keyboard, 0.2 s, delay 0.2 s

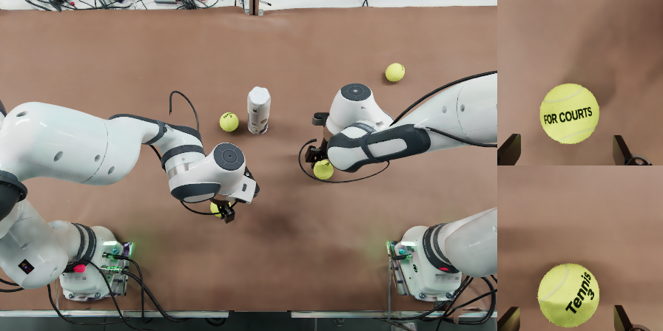R 252 979 331, 0 98 -21, 100 0 2, 85. L -108 970 197, -17 98 -11, 49 -1 -87, 85. Camera 1047, -1 95 32, 100 1 0

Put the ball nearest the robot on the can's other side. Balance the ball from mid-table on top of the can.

R> f7 L> f6
